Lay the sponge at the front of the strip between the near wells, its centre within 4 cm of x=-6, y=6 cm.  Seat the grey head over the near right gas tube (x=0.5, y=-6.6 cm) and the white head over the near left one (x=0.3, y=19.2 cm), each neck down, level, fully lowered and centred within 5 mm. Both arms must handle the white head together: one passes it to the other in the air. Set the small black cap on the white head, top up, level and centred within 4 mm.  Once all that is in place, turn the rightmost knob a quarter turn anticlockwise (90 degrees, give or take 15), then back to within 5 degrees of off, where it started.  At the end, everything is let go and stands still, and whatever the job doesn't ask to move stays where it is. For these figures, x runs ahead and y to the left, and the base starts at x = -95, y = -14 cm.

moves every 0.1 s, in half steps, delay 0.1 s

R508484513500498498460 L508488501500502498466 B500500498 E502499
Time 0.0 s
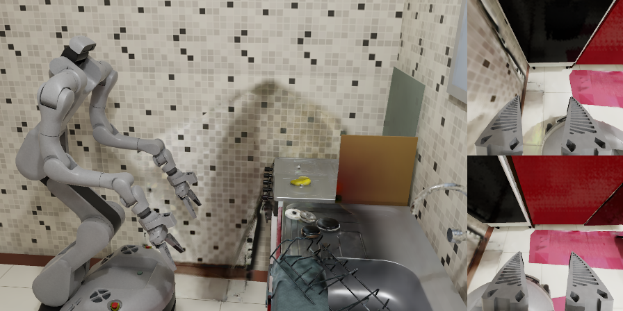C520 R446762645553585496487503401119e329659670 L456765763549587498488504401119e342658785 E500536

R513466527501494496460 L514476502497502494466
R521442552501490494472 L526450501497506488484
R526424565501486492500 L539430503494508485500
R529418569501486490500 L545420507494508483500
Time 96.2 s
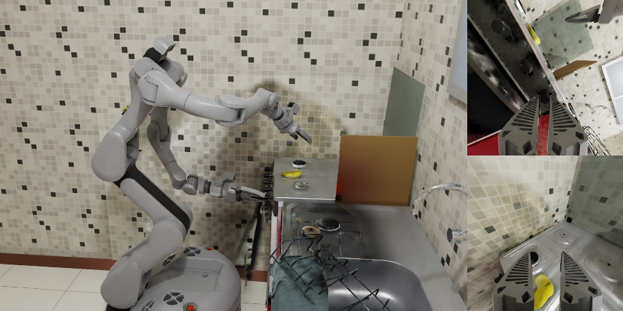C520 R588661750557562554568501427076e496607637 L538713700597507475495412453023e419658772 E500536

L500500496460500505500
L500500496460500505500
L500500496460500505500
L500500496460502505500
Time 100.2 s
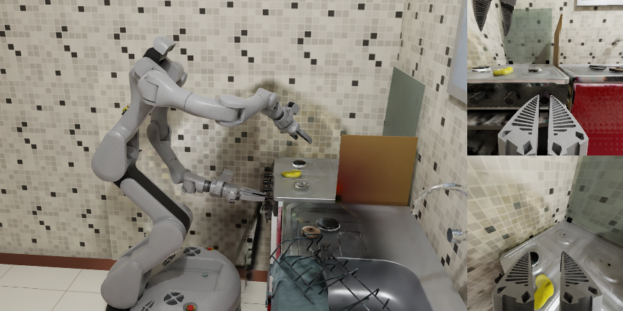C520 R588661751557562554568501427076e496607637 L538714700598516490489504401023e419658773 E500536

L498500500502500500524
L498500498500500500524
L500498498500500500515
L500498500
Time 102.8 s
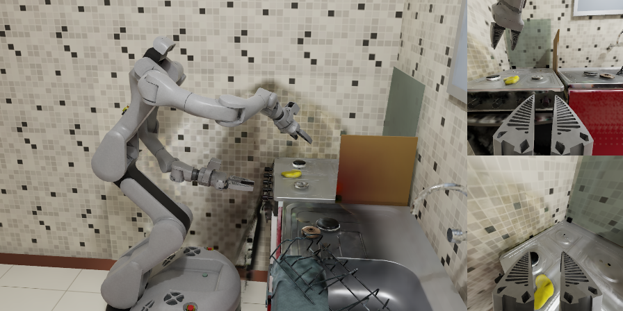C520 R588661751557562554568501427077e496607637 L525700701598516490489505401046e402652778 E500536

hold
hold
hold
hold
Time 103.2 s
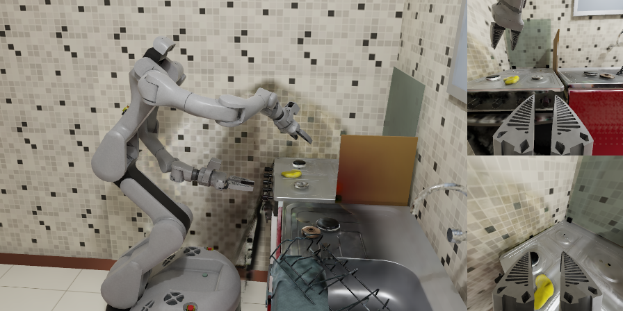C520 R588661751557562554568501427076e496607637 L525700701598516490489505401046e402652778 E500536

done
